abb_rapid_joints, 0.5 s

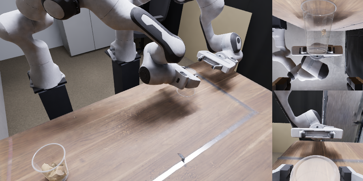R joints 24 49 25 -95 104 143 -103, 477 332 122, 0 95 -31, 100 -1 -1, 65. L joints 41 57 4 -86 -60 55 16, 479 453 137, 1 -98 18, 100 1 0, 76. Camera 966 -295 642, -64 42 -65, 55 84 0
T_ROB_R: MoveAbsJ [23.9,48.7,25.2,-94.6,104.4,143.5,-102.5], vmax, fine, tool0;
T_ROB_R: g_MoveTo 64.8;
T_ROB_L: MoveAbsJ [40.9,57.5,4.0,-86.3,-60.1,55.4,15.6], vmax, fine, tool0;
T_ROB_L: g_MoveTo 76.3;

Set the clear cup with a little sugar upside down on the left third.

T_ROB_R: MoveAbsJ [24.0,49.1,24.9,-94.1,103.6,143.1,-102.0], vmax, fine, tool0;
T_ROB_R: g_MoveTo 78.0;
T_ROB_L: g_MoveTo 78.0;
